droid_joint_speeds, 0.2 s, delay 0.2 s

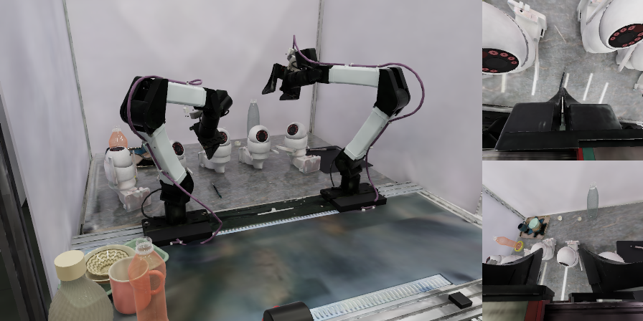R joints 25 62 60 -15 7 25, 334 -152 317, 91 30 -28, 19 -91 -36, 86. L joints -50 66 51 -49 -29 -60, 205 150 143, 62 2 -79, 24 -96 16, 0. Camera -951 423 584, 88 -30 -37, -32 -95 0

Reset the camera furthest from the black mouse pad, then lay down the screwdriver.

[0.00, 0.00, 0.00, 0.00, 0.00, 0.00, 0.00, -0.79, 0.10, -0.63, 0.71, -0.85, -0.25, 0.71]
